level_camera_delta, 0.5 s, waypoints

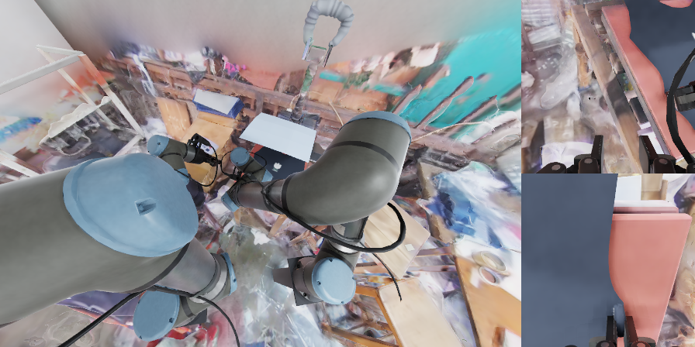R -35 727 508, 5 92 40, -94 -10 33, 9. L -194 626 496, 47 77 44, 76 -11 -64, 34. Camera 747, 6 83 56, 100 -7 0

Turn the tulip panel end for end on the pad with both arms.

R502501479500485507491 L500500500500500500501
